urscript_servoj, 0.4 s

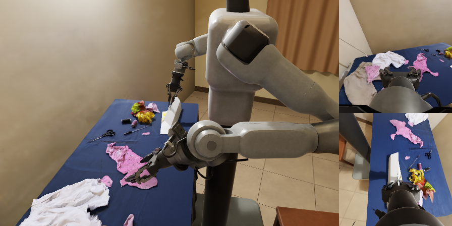R joints 57 -25 -113 121 -3 -10 -58, 273 -334 94, 19 31 -93, 98 -4 19, 9. L joints 117 -69 -71 -136 -23 34 33, 287 330 197, 76 -22 -61, -27 -96 1, 89. Camera 95 880 707, 13 -87 -48, -99 -15 0
servoj([0.9921, -0.4378, -1.9809, 2.1176, -0.0587, -0.1800, -1.0175]) # right
rq_move(230) # right
servoj([2.0439, -1.2082, -1.2471, -2.3693, -0.3989, 0.5900, 0.5679]) # left
rq_move(0) # left

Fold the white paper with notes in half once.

servoj([1.1129, -0.2864, -2.2203, 2.0013, -0.0011, -0.1716, -0.8438]) # right
rq_move(255) # right
